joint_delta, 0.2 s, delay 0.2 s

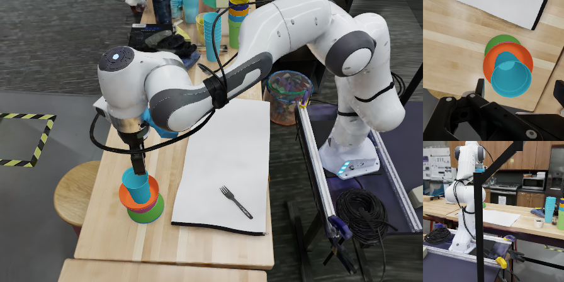R joints 15 23 0 -81 -1 106 7, 669 175 262, 2 0 -100, -13 99 0, 88. Camera 515 693 1012, -4 -60 -80, -100 7 0

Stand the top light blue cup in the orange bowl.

R500473500469500489500501
